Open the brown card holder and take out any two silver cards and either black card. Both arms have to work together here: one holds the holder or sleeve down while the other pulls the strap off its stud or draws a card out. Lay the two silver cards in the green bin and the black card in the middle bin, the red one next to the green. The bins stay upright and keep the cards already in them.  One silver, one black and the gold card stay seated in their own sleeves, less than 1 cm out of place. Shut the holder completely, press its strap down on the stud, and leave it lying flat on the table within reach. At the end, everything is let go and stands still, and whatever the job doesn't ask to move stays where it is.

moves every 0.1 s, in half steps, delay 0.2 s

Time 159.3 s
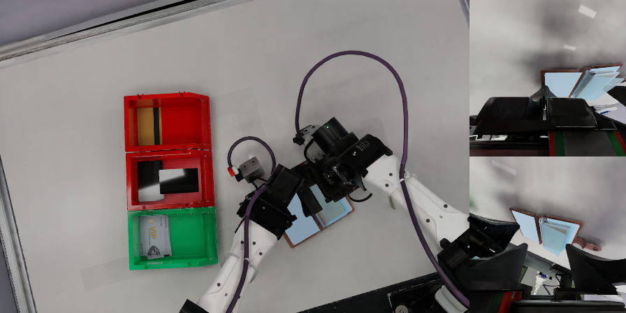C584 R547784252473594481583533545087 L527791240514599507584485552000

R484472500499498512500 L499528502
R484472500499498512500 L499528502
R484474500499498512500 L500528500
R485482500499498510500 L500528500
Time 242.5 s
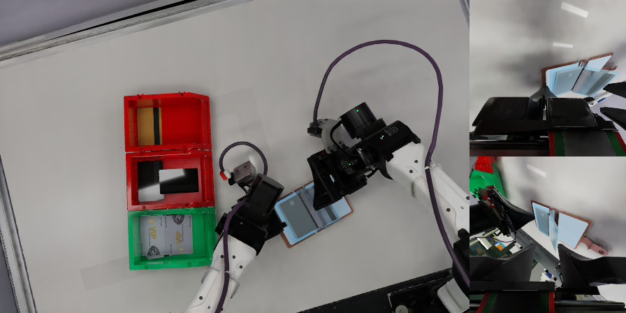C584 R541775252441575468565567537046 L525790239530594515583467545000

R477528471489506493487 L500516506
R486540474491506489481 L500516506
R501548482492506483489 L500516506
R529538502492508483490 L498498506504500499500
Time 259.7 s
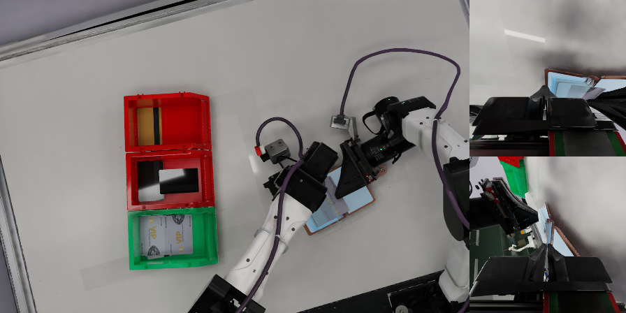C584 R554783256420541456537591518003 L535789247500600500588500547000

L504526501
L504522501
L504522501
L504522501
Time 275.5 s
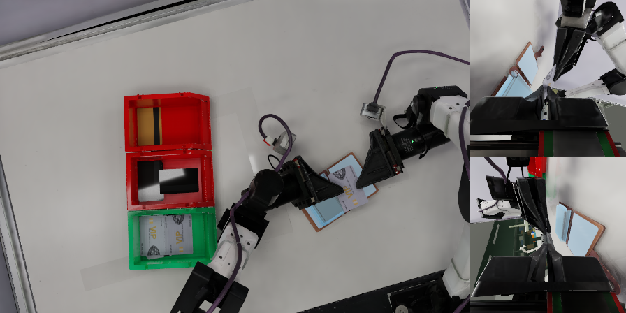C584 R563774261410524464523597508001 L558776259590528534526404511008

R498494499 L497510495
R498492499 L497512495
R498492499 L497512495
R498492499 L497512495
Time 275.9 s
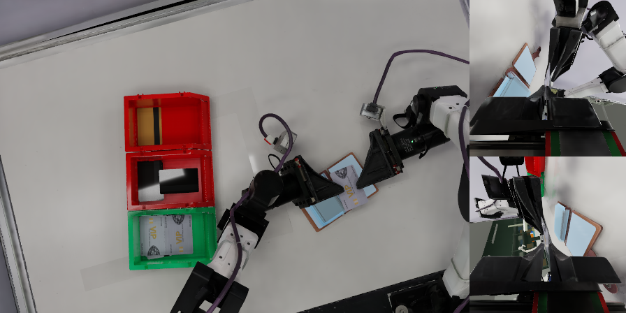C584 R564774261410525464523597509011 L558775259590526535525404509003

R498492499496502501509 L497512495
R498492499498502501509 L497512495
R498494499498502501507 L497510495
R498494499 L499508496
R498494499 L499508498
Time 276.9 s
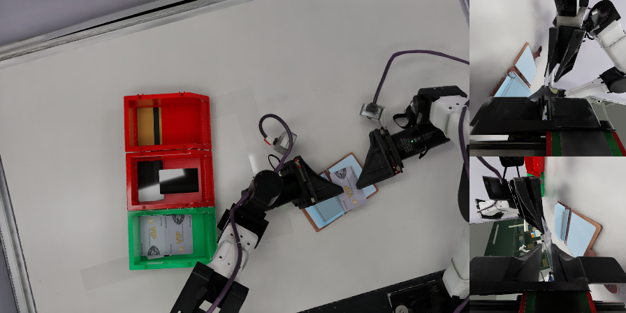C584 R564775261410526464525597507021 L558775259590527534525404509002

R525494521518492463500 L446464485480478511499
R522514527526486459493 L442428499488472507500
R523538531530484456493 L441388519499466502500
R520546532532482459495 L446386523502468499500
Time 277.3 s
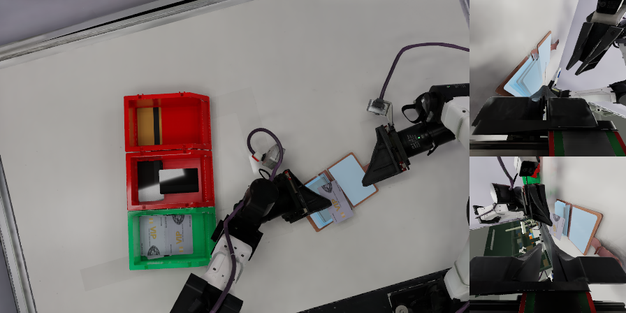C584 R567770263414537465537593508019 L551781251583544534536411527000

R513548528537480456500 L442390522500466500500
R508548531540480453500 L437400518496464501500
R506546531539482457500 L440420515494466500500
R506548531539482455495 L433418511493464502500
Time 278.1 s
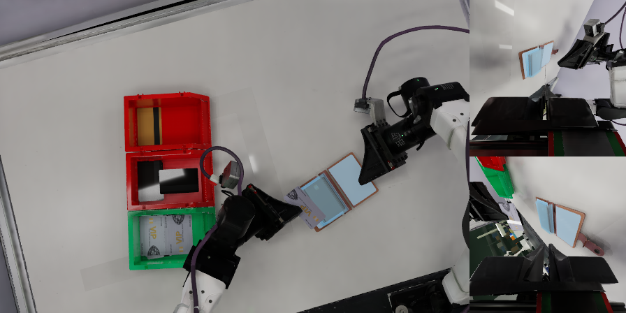C584 R566776263434565462560576525008 L533765248565559547538420547001

R507546527536486458500 L435438509493466502500
R505546528539486457495 L428436505493464502500
R504544530541486455495 L426438507493462504500
R506542531538488459500 L433440511496464501500
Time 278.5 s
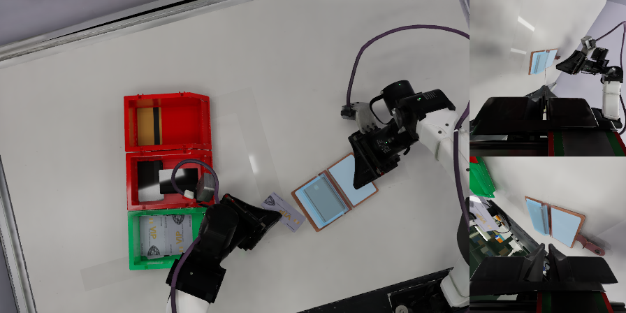C584 R565779261448578464569563535006 L522761245554568550536428559001

R507532535535492470500 L426436513495462503500
R512526541530496481500 L424434513497462503500
R515522543526498486500 L433434519499466502500
R512518541523496490500 L427436517501462502500
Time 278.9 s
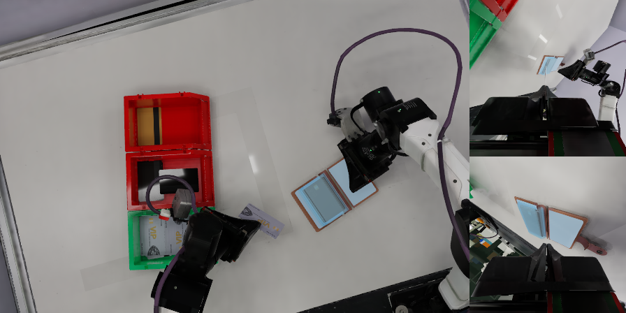C584 R563782260462586467575550543000 L511760240542577548533438571001

R510518540523496492500 L423440516501462504500
R508516539523496492500 L431444519503464505500
R508514538522496494500 L424448519502462507500
R506510531518496495500 L422452518502462507500
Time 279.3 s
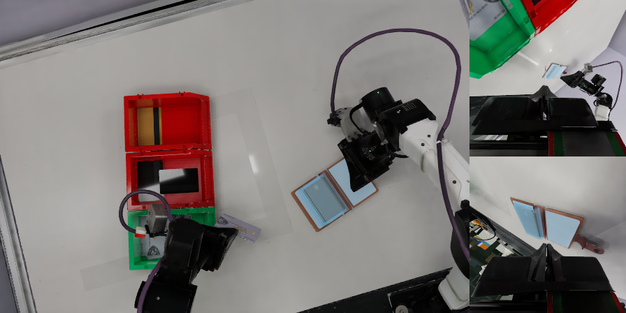C584 R564783261464588469576547544000 L499759237530584545526447581001

R504506524513498497500 L430454520503464505500
R501504513506498500500 L424460519502462507500
R498502506 L428462520504464507500
L430464522506466508500
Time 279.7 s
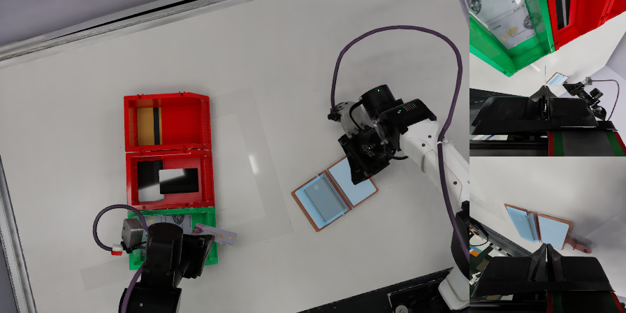C584 R565785265467591475577541549000 L488759234518590540518457589001

L448460530511472505500
L458460534513476506500
L463460538515476504500
L460462539517476505500
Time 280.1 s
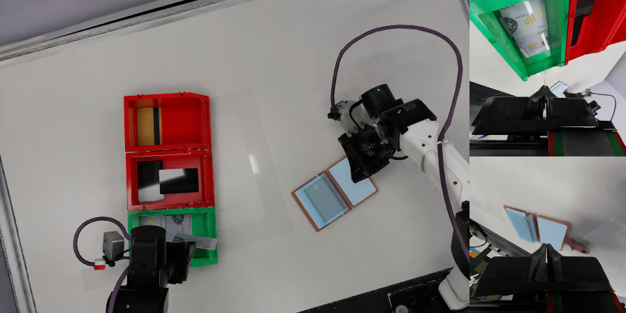C584 R565785265467592476577540549000 L479761230509594533510466593001

L460462541517476505500
L466462543518478503500
L468462541518480503500
L470464544518480503500
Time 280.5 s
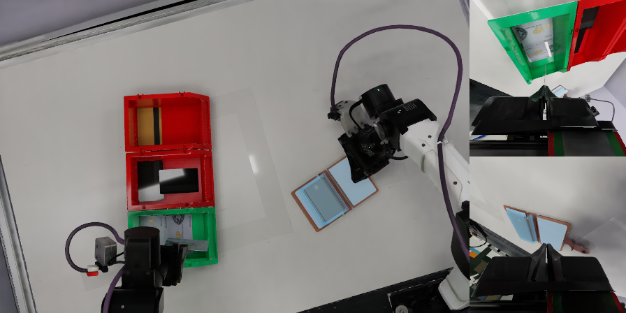C584 R565785265467592476577540549000 L475762229504595530506470595001

L470464544520480503500
L471464544520482503500
L477464546520484503500
L481462547520486501500
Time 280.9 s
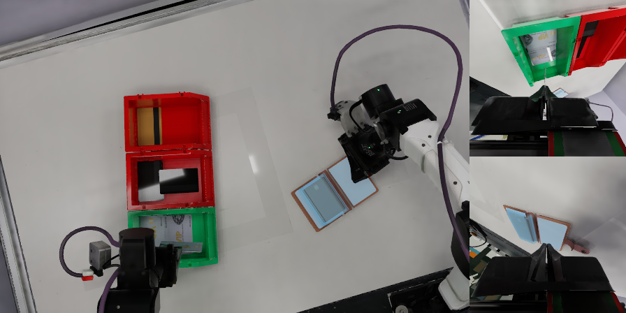C584 R565785265467592476577540550000 L472763228501596528503472596001

L485462548522486502500
L486460550523486500500
L486460550523486500500
L488460551523488500500
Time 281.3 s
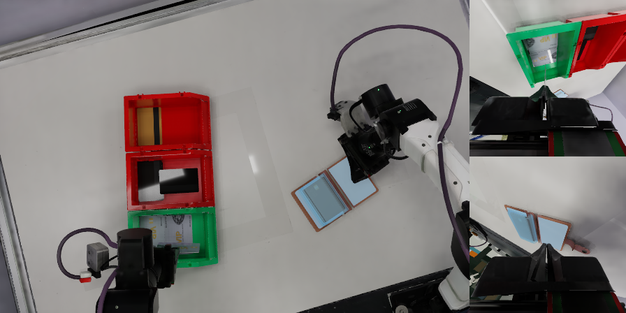C584 R565785265467591476577541549000 L471763227500596527502473596001

L489464547521490499500
L492474537518492501500
L495484526512496501500
L498492514508498500500
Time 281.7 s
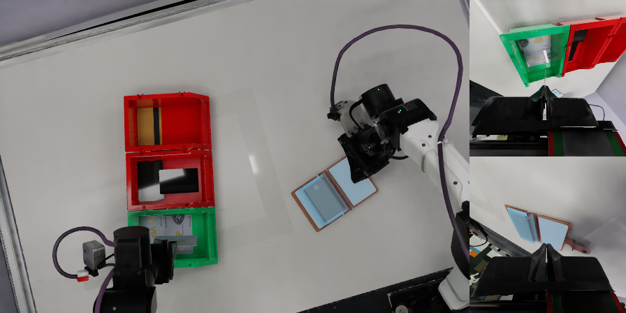C584 R565785265467591476577541549000 L470760231499595533498467595001

L500494506
hold
hold
hold
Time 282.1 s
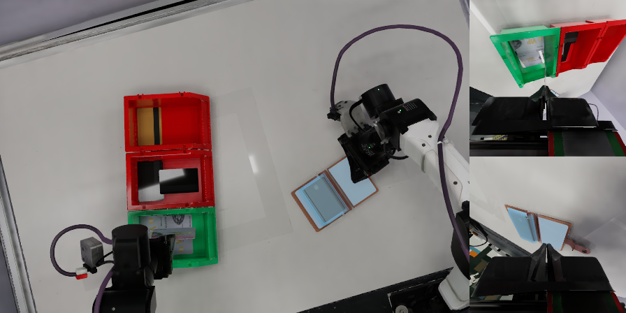C584 R565785265467591476577541549000 L470758234498593537497463593001

L501502496
L501502496
L501504496
L501504496
L501504496
L501502496
L501504496
L501504496
L501504496
L502530494
L502556494
L502576492
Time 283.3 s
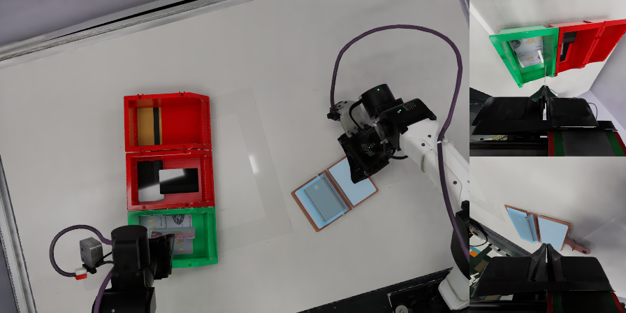C584 R565785265467591476577541549000 L470758234498593538496462593001

L501574498
L500556508
L500544515
L500540515
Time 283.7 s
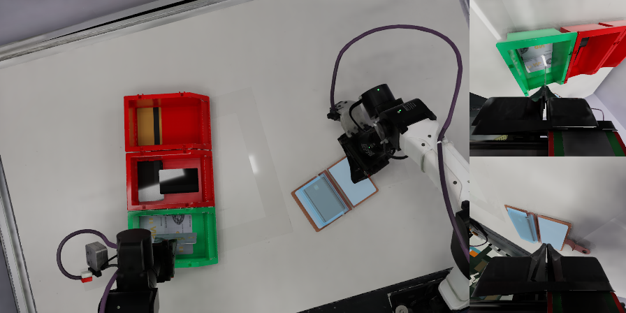C584 R565785265467591476577541549000 L470769231498594535496465593001

L501538511
L500532506
L501528504
L501526502
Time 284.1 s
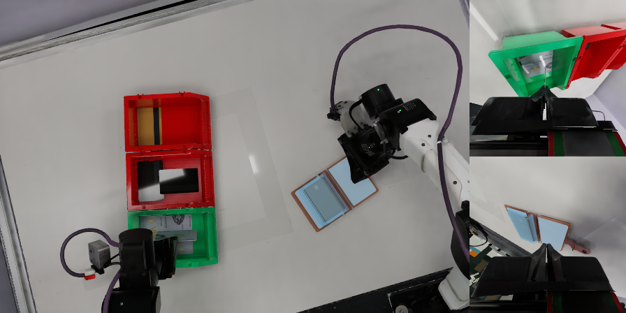C584 R565785265467591476577541549000 L470773232498593537496463593001

L502530501
L502534499
L502534499
L502528501
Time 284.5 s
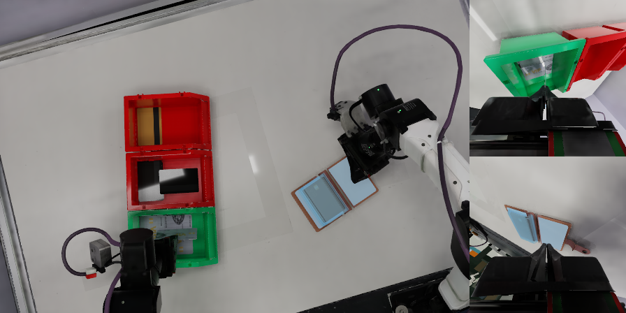C584 R565785265467591476577541549000 L470775233498592538496462592001

L502520501
L502516501
L502514499
L501514496
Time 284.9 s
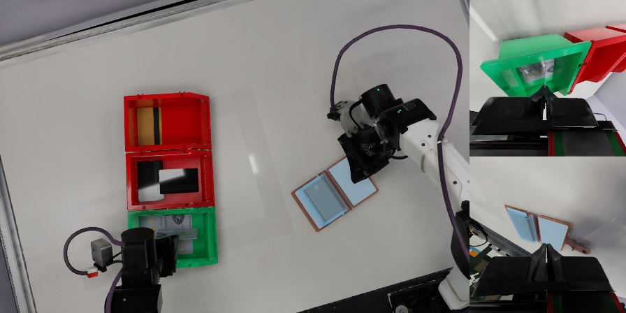C584 R565785265467591476577541549000 L470777233498592538496462592001

L502516494
L502514494
L501510496
hold
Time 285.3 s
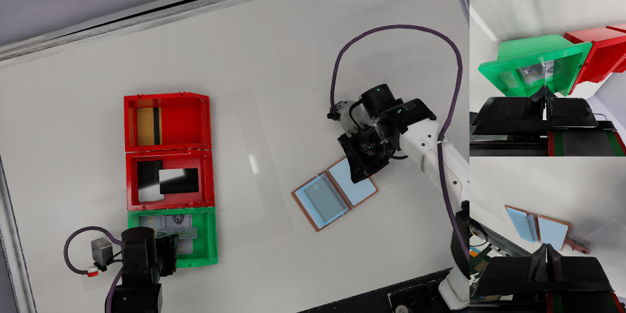C584 R565785265467591476577541549000 L470778233498593538496462592001

hold
hold
hold
hold
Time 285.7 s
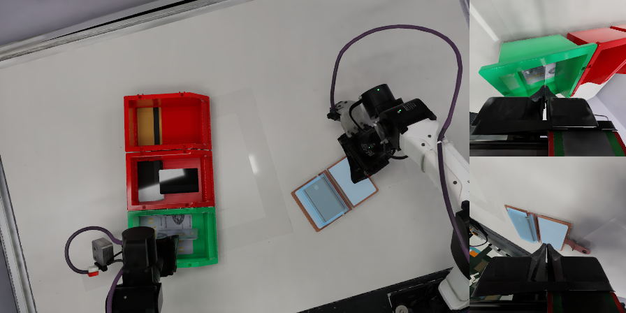C584 R565785265467591476577541549000 L470779233498593537497463593001

L500500500498500499518
L500500500498500499518
L500500500500500500515
hold
hold
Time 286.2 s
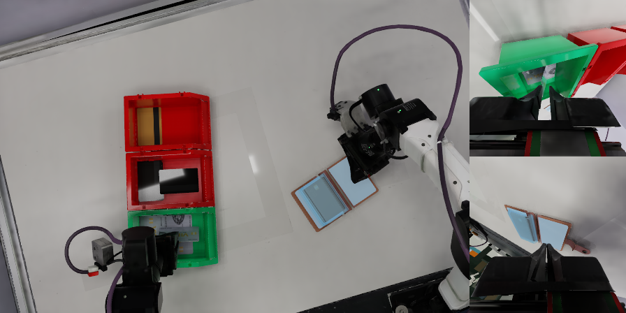C584 R565785265467591476577541549000 L469779233498593537497463593018

L502496501
L502496501
L500462500
L502426501
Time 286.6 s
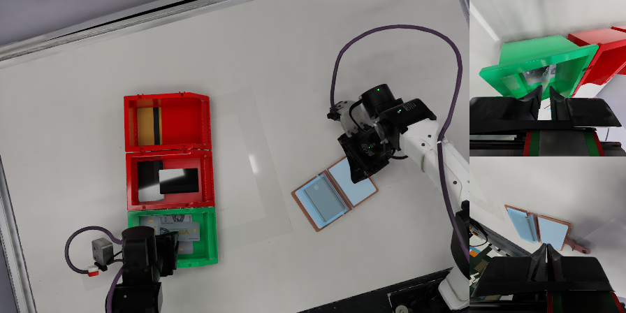C584 R565785265467591476577541549000 L469779233498593536497463593018

L501392502
L501372502
L528402497496510501509
L556438490487520503509
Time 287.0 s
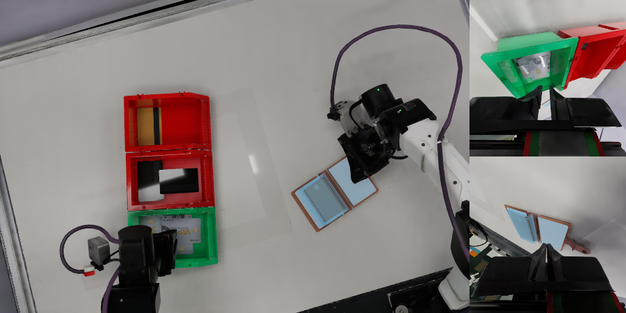C584 R565785265467591476577541549000 L469766236498591541497459591018

L577464492482528504507
L590476497482532504509
L586480505484530504509
L583480508488530505506
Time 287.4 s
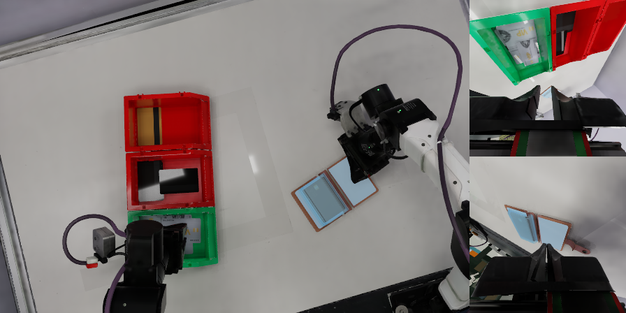C584 R565785265467591476577541549000 L477757237502592539506461592028

L586486511488530505509
L588492513490530506509
L586496513490532506507
L586506513492532508509
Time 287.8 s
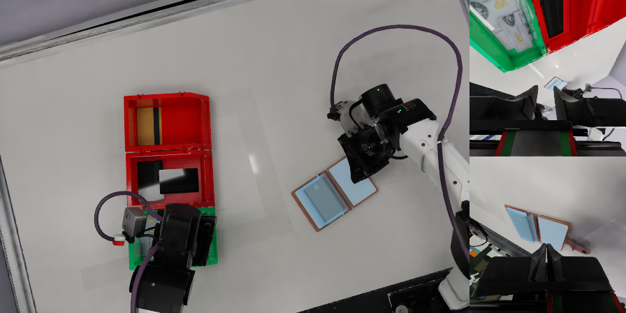C584 R565785265467591476577541549000 L491754239507594534522465591040

L588510513492532506509
L588516513492532506507
L586524513492534506509
L586528513494534507509
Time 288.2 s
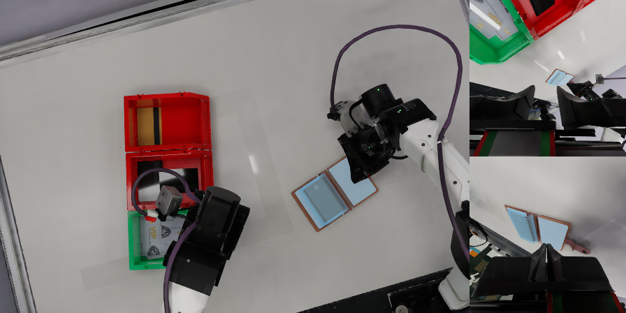C584 R565785265467591476577541549000 L505756243510595529537469587052

L584532510495534505506
L586536513495536505509
L585540515495536503509
L585542517495536503507
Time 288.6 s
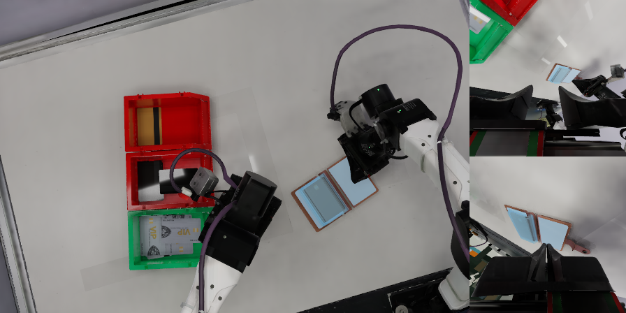C584 R565785265467591476577541549000 L517761245512596524552473581061

L581546514496536501510
L581548514496536501509
L575546512498536501506
L560532508498528499500
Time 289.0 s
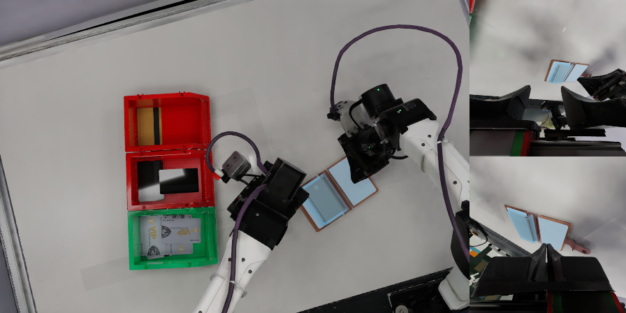C584 R565785265467591476577541549000 L530770248513598517567478571077

L551528503498524499509
L543522503500520500509
L542520505500520500507
L539522502498518499500
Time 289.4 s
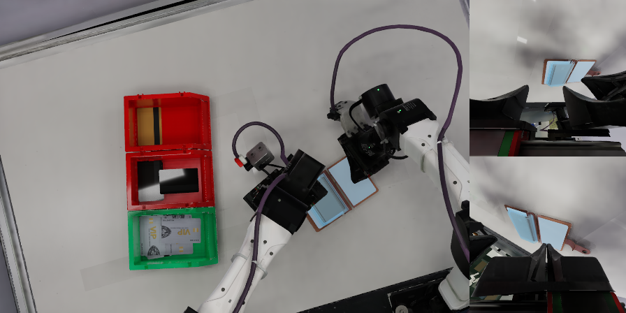C584 R565785265467591476577541549000 L536776250515598514574480564083

L536520497498516499500
L530516496498514499500
L528512495498512499500
L528510497498512499500
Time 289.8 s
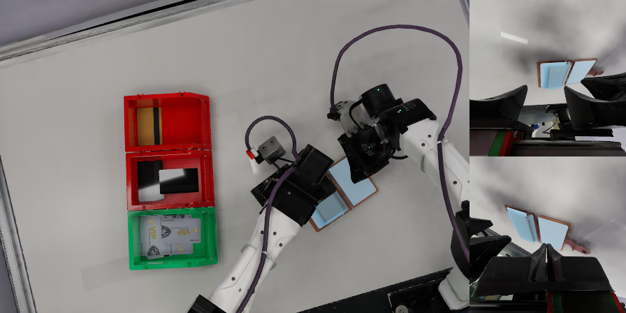C584 R565785265467591476577541549000 L540780251515598513578480559086

L528512495498512499500
L525512492498510501500
L520510489498508501500
L517504490498506501500
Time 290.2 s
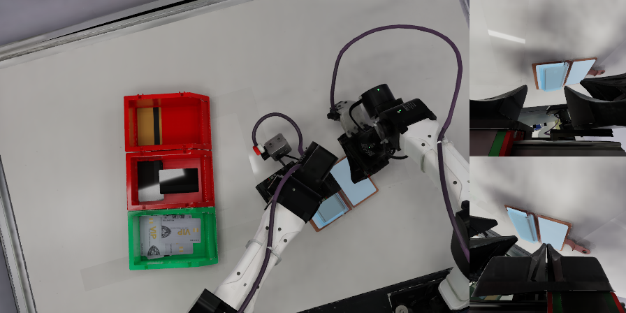C584 R565785265467591476577541549000 L542782253516598513580479556086

L513500489
L513500491
L511502489
L511502489
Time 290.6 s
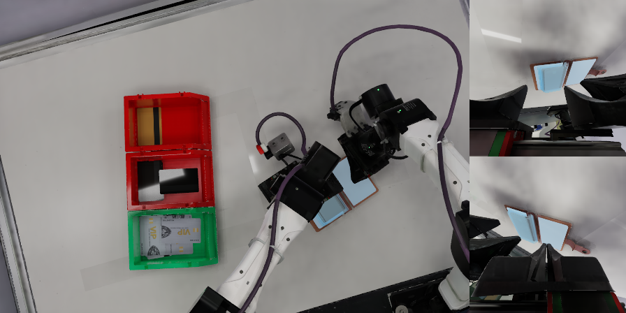C584 R565785265467591476577541549000 L543782253517598513581479554086

L509502488
L505502491
L500500494
hold
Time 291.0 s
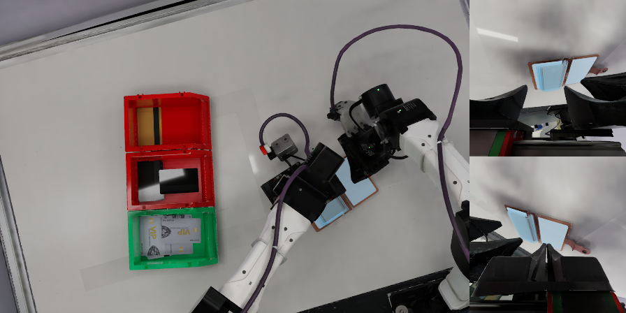C584 R565785265467591476577541549000 L545782251516598512582480553086

hold
hold
hold
hold
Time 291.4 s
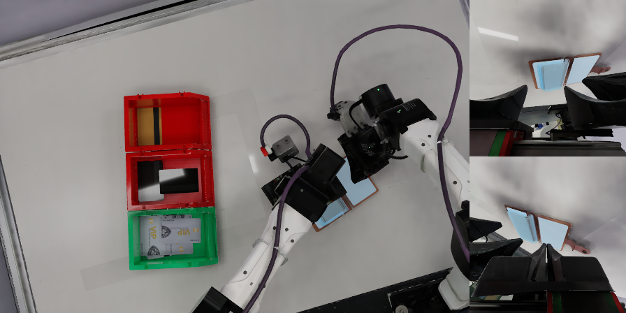C584 R565785265467591476577541549000 L544783251516598511582481553086

hold
R499512498 L503514503
R497522497 L507526504499500502500
R495530497 L509536505
R498530493 L511534505
R501532490 L511524505
R501530488 L512512508
R501530488 L511508507
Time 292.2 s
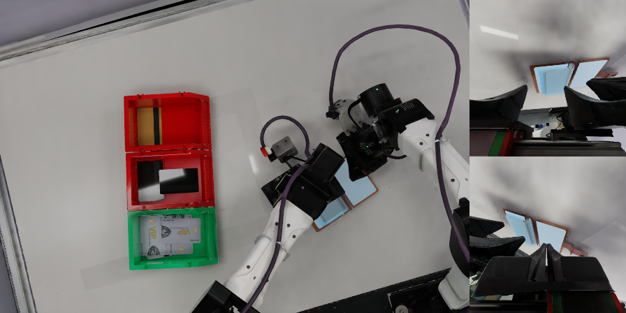C584 R565788266466591477577541550000 L544787250514599508583484554086

R503530488 L509512505
R503530488 L509514505
R503532488 L508518502
R505526489 L506518502
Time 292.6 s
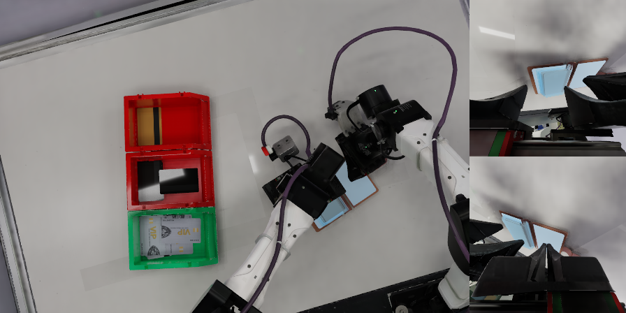C584 R565790266466591477577541550000 L545787251515598510583482553086

R505524489 L504518499
R506524487 L504516499
R504524486 L505514497
R506524487 L503514497
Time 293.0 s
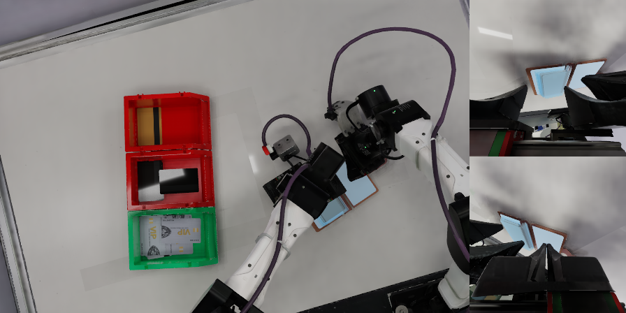C584 R565791266466591477577541550000 L545788252516598510583481553086

R506524485 L503514497
R506522487 L503514497
R506522487 L501512498
R506522487 L499510498
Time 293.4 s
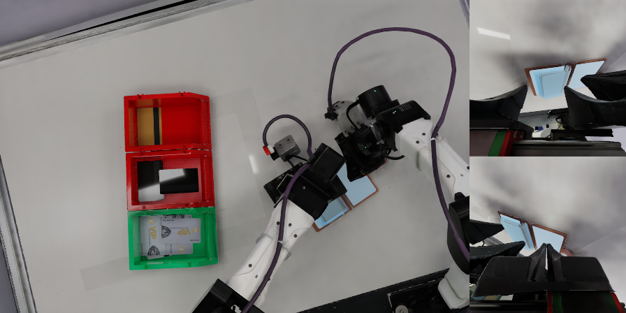C584 R565791266466591477576541550000 L546788252516598511583481553086

R506522487 L497508497
R506522487 L495508497
R506522487 L495508497
R506522487 L495508495
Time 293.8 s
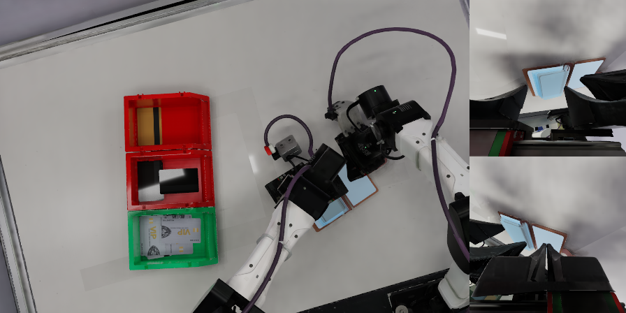C584 R565791266466591477576541550000 L547789252517598511583480553086

R506522487 L495508497
R506522487 L495508497
R506522487 L495508497
R506522487 L495506497
R506522487 L495506497
R506522487 L501506498
R506522487 L506506502
R506522487 L509506505
R506522487 L514506508
R506522487 L516504510
R506522487 L518504511
R506522487 L518504511
R506522487 L516502510
